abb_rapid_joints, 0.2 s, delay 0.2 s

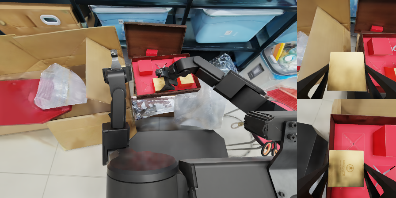R joints -48 6 59 -64 -41 53 55, 425 106 445, -8 55 -83, 99 17 2, 80. L joints 11 -18 3 112 9 9 -83, 436 330 539, 64 17 -75, 17 -98 -8, 80. Camera 69 194 1091, 38 -2 -93, -2 -100 2
T_ROB_R: MoveAbsJ [-48.0,6.0,59.3,-64.1,-41.0,52.6,54.9], vmax, fine, tool0;
T_ROB_R: g_MoveTo 79.8;
T_ROB_L: MoveAbsJ [11.2,-18.3,2.7,112.4,9.4,9.5,-83.5], vmax, fine, tool0;
T_ROB_L: g_MoveTo 79.7;

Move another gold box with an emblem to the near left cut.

T_ROB_R: MoveAbsJ [-48.6,6.2,59.0,-65.9,-43.9,51.8,58.0], vmax, fine, tool0;
T_ROB_R: g_MoveTo 77.1;
T_ROB_L: g_MoveTo 77.6;
